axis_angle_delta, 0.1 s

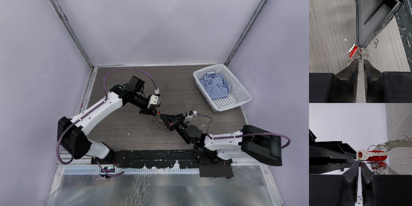R 191 -13 180, 82 57 -1, -4 3 -100, 5. L 202 27 192, -20 -79 -57, -97 24 1, 10. Camera -113 15 856, 49 2 -87, 0 -100 -3

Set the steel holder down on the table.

right position: 0.0 0.0 0.0; gripper: 0.0
left position: 0.2 -0.2 -0.1; rotation: 0.38 -0.89 0.25 0.7; gripper: 1.1
